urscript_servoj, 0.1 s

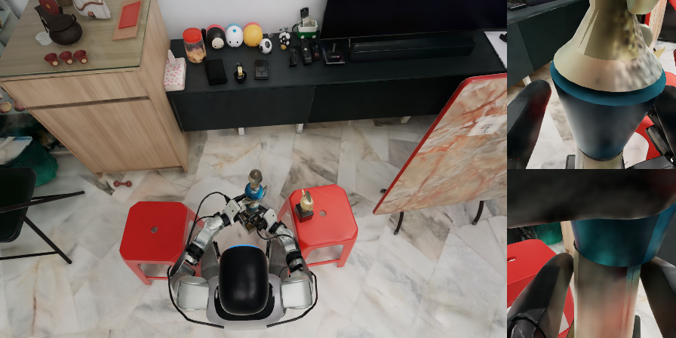R joints -19 -16 22 35 23 -25 35, 341 -13 192, 65 76 -1, 76 -65 -1, 44. L joints -26 25 -31 6 -28 6 -25, 346 -21 250, 55 -82 -15, -84 -55 -3, 73. Camera -100 -35 1316, 49 1 -87, -2 -100 -2
servoj([-0.3356, -0.2867, 0.3847, 0.6120, 0.3993, -0.4358, 0.6165]) # right
rq_move(101) # right
servoj([-0.4536, 0.4313, -0.5484, 0.1131, -0.4803, 0.1062, -0.4400]) # left
rq_move(0) # left

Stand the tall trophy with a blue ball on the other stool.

rq_move(255) # right
servoj([-0.4536, 0.4307, -0.5493, 0.1131, -0.4795, 0.1062, -0.4387]) # left
